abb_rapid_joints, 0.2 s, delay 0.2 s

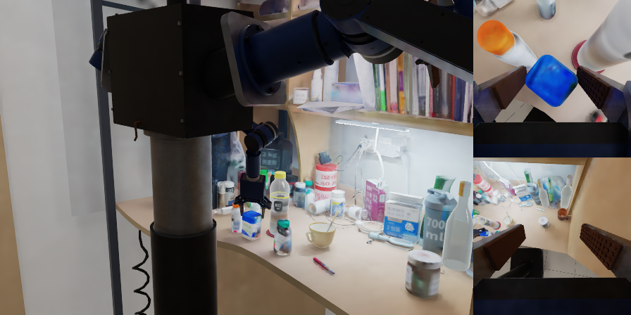R joints 73 -45 -153 -68 -120 -128, 293 -464 573, 54 4 -84, -2 -100 -6, 75. L joints 24 81 -69 130 -76 61, 425 228 86, 31 31 -90, 59 -81 -7, 69. Torso joints 209. Base. Camera -578 -767 616, 66 71 -22, 73 -68 0
T_ROB_R: MoveAbsJ [72.9,-44.7,-153.2,-67.9,-120.2,-128.1], vmax, fine, tool0;
T_ROB_R: g_MoveTo 75.4;
T_ROB_L: MoveAbsJ [24.5,81.5,-69.0,130.2,-76.4,60.8], vmax, fine, tool0;
T_ROB_L: g_MoveTo 68.8;
Set_torso [209.0];
Set_base [0.0,0.0,0.0];

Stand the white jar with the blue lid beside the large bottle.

T_ROB_L: MoveAbsJ [24.7,81.6,-68.9,130.4,-76.4,60.8], vmax, fine, tool0;
T_ROB_L: g_MoveTo 75.4;
